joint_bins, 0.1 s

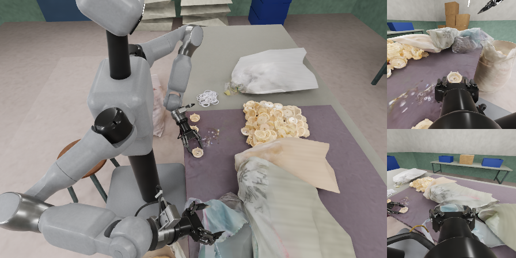R joints -131 51 110 122 51 -33 -53, 306 -444 254, 76 33 -56, 40 -92 2, 88. L joints 150 51 -51 -128 -60 -25 -37, 284 -7 19, 40 -75 -53, -88 -48 0, 58. Camera 216 -725 991, 4 67 -74, 100 -6 0

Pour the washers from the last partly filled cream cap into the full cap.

128 128 128 128 128 128 128 255 125 127 129 125 127 129 129 146
